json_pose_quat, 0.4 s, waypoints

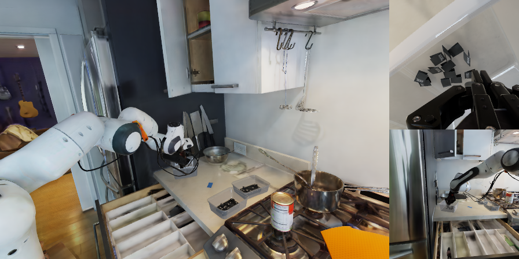R 821 230 44, 30 24 -92, -23 96 17, 6. Camera 6 -579 580, 75 62 -25, 62 -78 -9
{"arm": {"position": [0.821, 0.230, 0.044], "rotation": [0.166, -0.101, 0.975, 0.105], "gripper": 0.006}}

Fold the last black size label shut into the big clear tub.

{"arm": {"position": [0.822, 0.228, 0.044], "rotation": [0.166, -0.098, 0.975, 0.107], "gripper": 0.000}}
